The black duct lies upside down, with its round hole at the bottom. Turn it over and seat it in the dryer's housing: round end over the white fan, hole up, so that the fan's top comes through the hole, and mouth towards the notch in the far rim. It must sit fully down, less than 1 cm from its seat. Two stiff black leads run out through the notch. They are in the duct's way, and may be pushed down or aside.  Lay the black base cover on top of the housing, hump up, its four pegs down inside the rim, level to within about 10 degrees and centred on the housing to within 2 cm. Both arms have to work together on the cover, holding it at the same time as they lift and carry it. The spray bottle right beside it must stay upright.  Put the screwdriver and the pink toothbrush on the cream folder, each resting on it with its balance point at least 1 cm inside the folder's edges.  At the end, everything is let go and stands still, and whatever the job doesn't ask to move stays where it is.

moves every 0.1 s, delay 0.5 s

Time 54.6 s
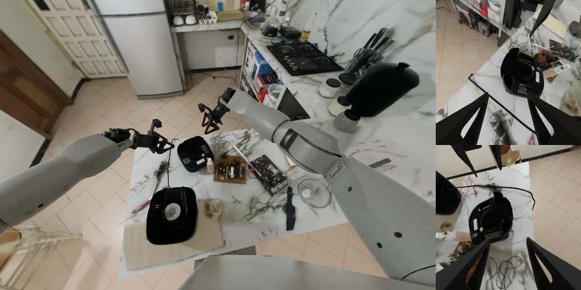C555 R481652380437569466475523594066e567595305 L442650356564568536566475429070e366584240 E500556

L498498501
L498499500
L499498500
hold
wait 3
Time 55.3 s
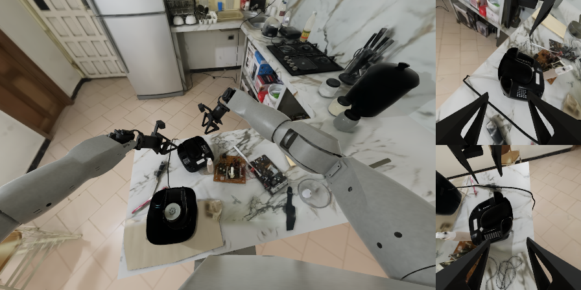C555 R481652380437569466475523594066e567595305 L444652356564568536566475429070e367586241 E500556

R495507496 L505507503
R490516492 L509516506500499501500
R485523487 L513523508
R482527483 L520525505500500500500
R485523485 L518521504
R488517489 L513517504
R492512493 L510512503
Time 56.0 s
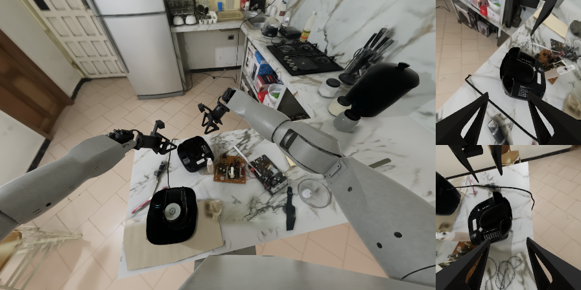C555 R480653380437570467475523594066e567596305 L443653358563568537567476430070e368587241 E500556

R494510494 L509510503
R496505496500499500460 L506505501500500500460
R498502497500499500460 L504502500500500500460
R499500499500500500460 L502500499500500500460
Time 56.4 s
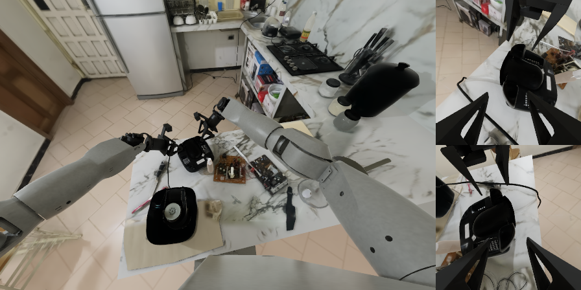C555 R474663375437570466475523594066e562600303 L449662360562569538568477430070e372593245 E500556

R500498499500500500465 L501500499500500500466
R500499499500500500465 L501500499500500500466
R500499499500500500465 L500500499500500500466
hold
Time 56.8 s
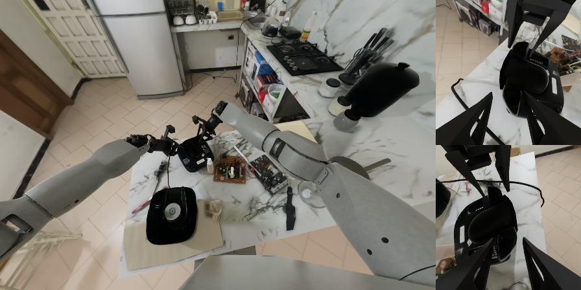C555 R472666374437570466475523594044e560601302 L451665361562569538568477431045e374596246 E500556

R499499499
hold
hold
hold
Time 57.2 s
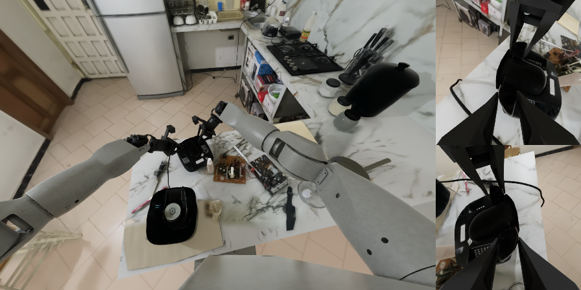C555 R472666374437570466475523594036e561601302 L451665361562569538568477431034e373596246 E500556

R498492502 L498493502
R496486504 L496486505
R495474506 L496474506
R495464505 L497464505
R495448507 L495449507
R495439508 L496440508
R495436507 L497438508
R496438506 L497439507
R496440501 L497440501
R495441496 L496441496
R496450484499501502490 L495451486500502500490
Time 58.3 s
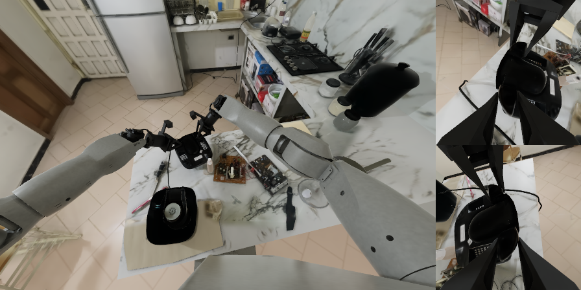C555 R471656374438571466476524594036e564598304 L450654362562569537568476431034e371592246 E500556

R498460475499503502490 L496460478499504500490
R498473460497506502490 L496475466498506499490
R500486450496507502490 L497486457497508499490
R501495443496507501490 L496495451496508500490
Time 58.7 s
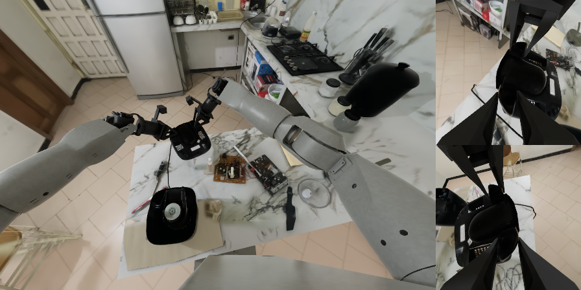C555 R470635375438571466476524594036e570592307 L449634363562569537568476431034e367584245 E500556

R501499441496507501490 L496498449496508500490
R501499441496507501490 L496498448497508500490
R500499440496507501490 L496498448497508500490
R500499440496506501490 L496499448496508500490
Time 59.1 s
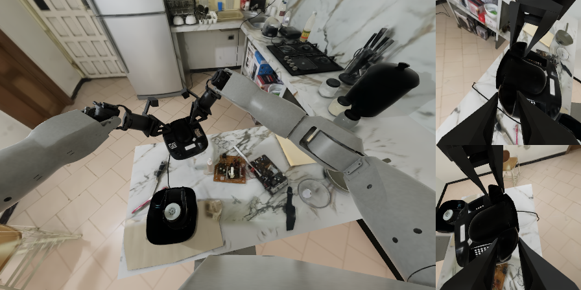C555 R469622364436571470482524595036e581594305 L447620353564569533564476427034e362574239 E500556

R503495440497506500490 L499496450497508499490
R506491441498507500490e542472501 L500493450498508499490
R505492437497508500490e535483495 L500494448497509499490
R504494438497508500490e526495490 L500495449497509499490
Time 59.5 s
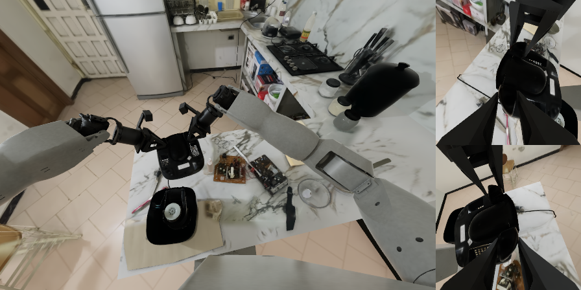C555 R469623342432569474493529596035e593605296 L445621333567571523555473421034e357562228 E500556

R503496441497507500490 L499497452497508499490
R502495451497505501490 L499497460497506499490
R500497461497503502490e509504491 L498497468497504500490
R500496475498502501490e508491501 L499496479498503500490
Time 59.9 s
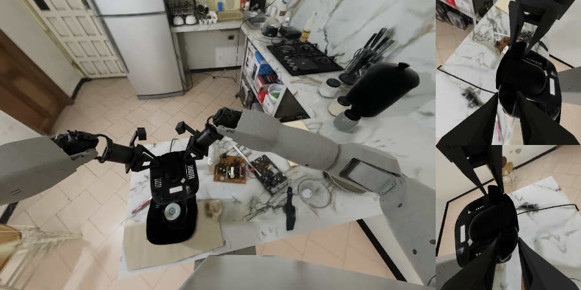C555 R468624320430568478502533594035e606602294 L444622314568572513548470417034e355548218 E500556

R500492485 L500495487e502483497
R500492494 L500494495e501488500
R500495496e502492504 L500496496
R500495497e502491504 L500496498
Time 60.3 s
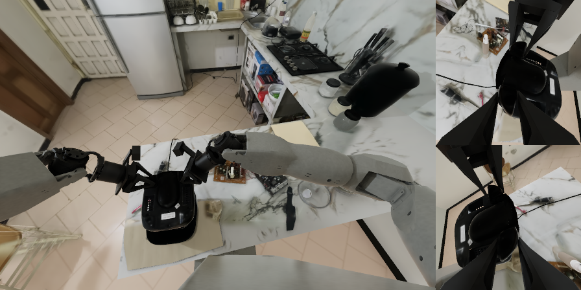C555 R469625300429568483512536593035e613604289 L444623296570572504539467414034e355537211 E500556

R500494498 L501495500
R499494499 L501495500
R499494499 L500495500
R499495499 L500495500
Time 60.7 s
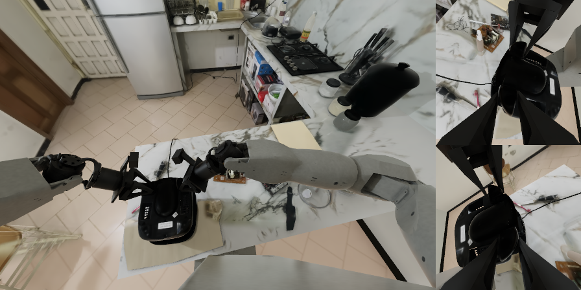C555 R469625295428568484513536592035e614603289 L444623292570572502537467413034e355532209 E500556

R500496499 L500496500
R500497499 L500497500
R500497499 L500498500
R499497499 L500498500
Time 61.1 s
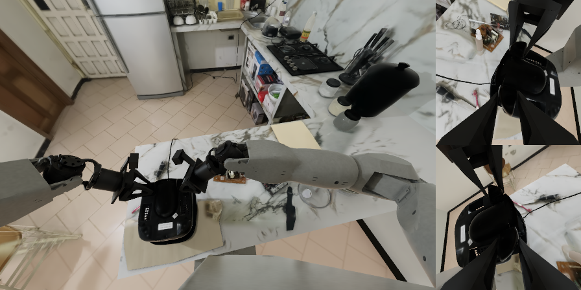C555 R469625294428568484513537592035e614602289 L444623291570571502537466413034e355532209 E500556

R500498499 L500498500
L500498500
R500498500 L500498500
R499498499
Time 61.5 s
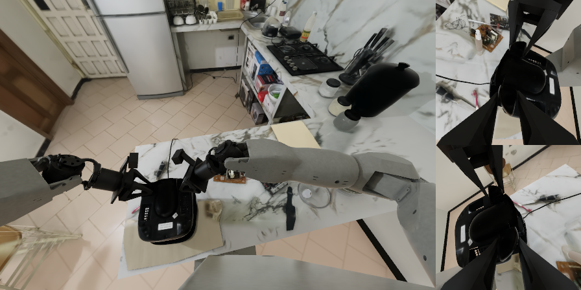C555 R469625294428567483513537592035e615602289 L444623291570571502537466413034e355532209 E500556

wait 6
R500507500499502500490 L500507501499502500490
R499516499 L499515501
R500520501500502500490e504489504 L498521501
R501522498e505484507 L500522499499502500490
R502518502 L501518501
R501515505 L500516505
R500516502e501490505 L500516502
R501515500e501489506 L500515500
R502511502 L500511500
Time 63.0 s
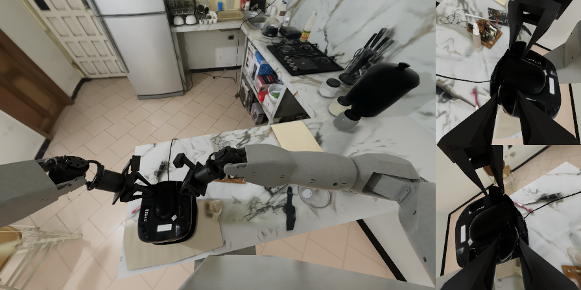C555 R468631293427566484514539591035e615602289 L443628290570572498535464413034e355536211 E500556

R501509503 L500509502
R500506501 L499506500
R500503500 L499503500
hold
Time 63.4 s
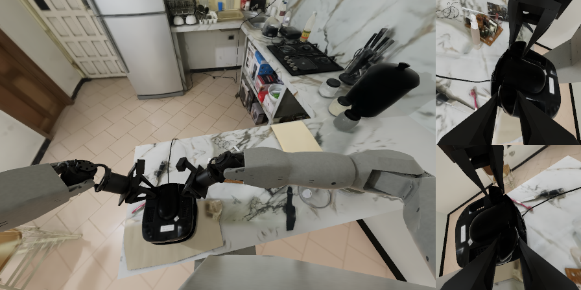C555 R468637293427566484515538591035e616599290 L443635291570572498534464413034e355541213 E500556

hold
hold
R500501501500501500521 L499500500501500501522
R501500501500501500521 L500500500500500500522
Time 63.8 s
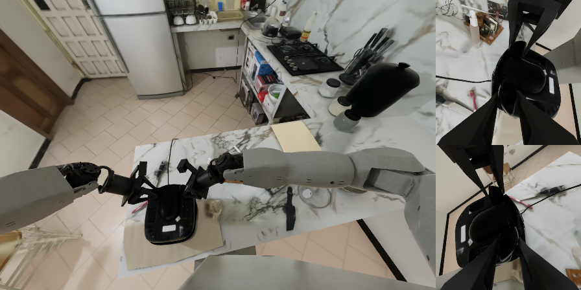C555 R468640294427566484515538591035e616598291 L444637291570571498534464413034e355543214 E500556

R501500501500501500519 L500499500500500500520
R501499502
R500499502 L501498499
L501498499
hold
R505488505 L496488502
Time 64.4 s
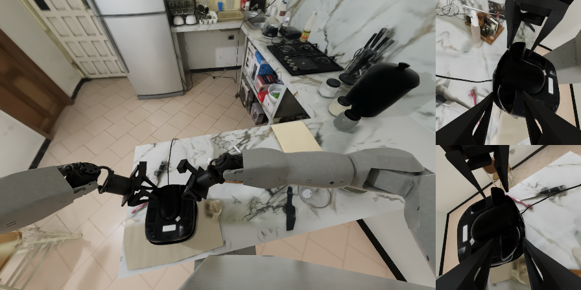C555 R468640293427566484514538591053e616598291 L443638292570571499534465413053e355543214 E500556

R510478508 L492479504
R517470510 L488472505
R522467513 L485468506
R533475507504500501500e533469495 L487475497504494501500
R541484501507500502500e542471485 L490484490506489502500
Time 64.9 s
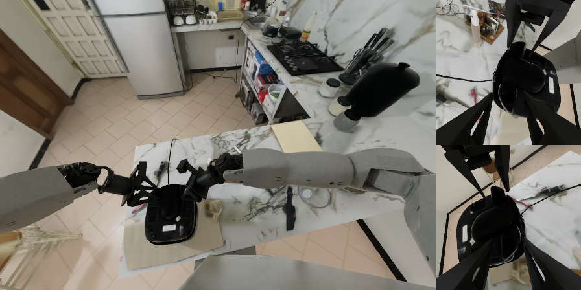C555 R468640293427566484515538591054e616598291 L443638291570571498534464413054e355542214 E500556

R556489496509500502500 L491492478506486502500
R539494499505501501500 L492494482505489501500
R547495495505501501500e545483465 L492494478506488501500
R531495496504501501500 L495494487506491501500
